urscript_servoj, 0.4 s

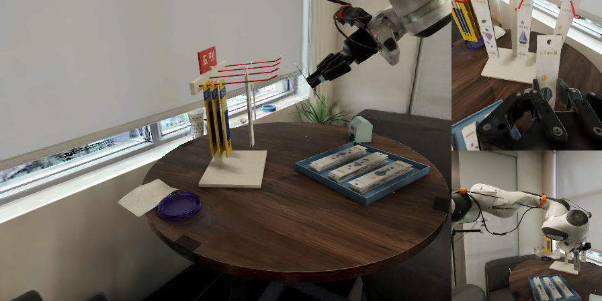R joints -8 11 -14 -101 65 124 81, 719 -114 216, 63 54 -56, 67 -74 5, 32. Camera 302 626 386, 67 -63 -39, -71 -70 -9
servoj([-0.1438, 0.1941, -0.2405, -1.7651, 1.1406, 2.1673, 1.4208])
rq_move(162)

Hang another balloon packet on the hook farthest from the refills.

servoj([-0.1639, 0.2526, -0.2045, -1.7441, 1.4090, 2.2497, 1.3329])
rq_move(255)
